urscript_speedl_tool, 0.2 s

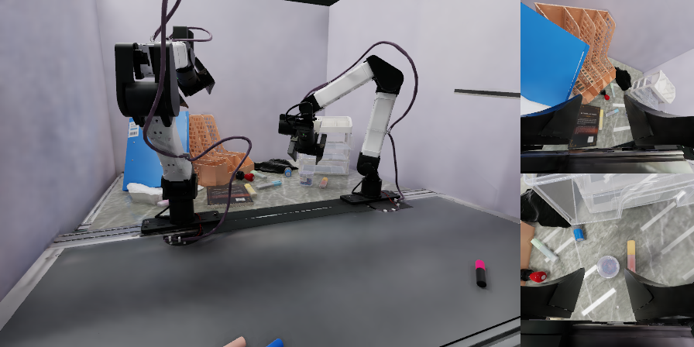R 186 196 1030, 22 58 78, 94 8 -33, 83. L -221 -40 937, -14 28 95, 81 -52 28, 87. Camera 307, 0 24 97, 100 0 0

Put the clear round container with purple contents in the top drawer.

speedl(in_tool([0.001, 0.003, 0.004, 0.00, 0.00, 0.01]), a=5) # right
rq_move(14) # right
speedl(in_tool([0.000, 0.000, 0.000, 0.00, 0.00, 0.00]), a=5) # left
rq_move(0) # left
